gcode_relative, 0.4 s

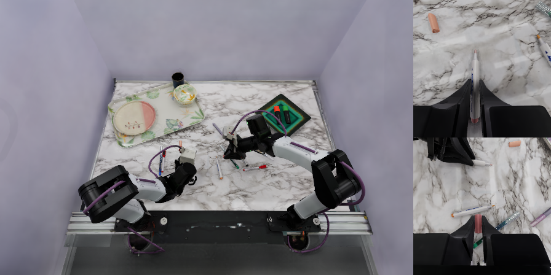R 254 -37 99, 1 85 -53, 100 -4 -5, 11. L 236 124 19, 84 -21 -51, -24 -97 -1, 13. Camera -160 54 966, 50 -1 -87, 0 -100 1

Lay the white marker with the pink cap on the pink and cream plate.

T1 G91 G1 X0.2 Y0.0 Z-0.2 A0.0 B0.0 C-0.2 S0.0
T2 G91 G1 X-1.1 Y1.7 Z33.5 A0.3 B0.2 C0.1 S0.0
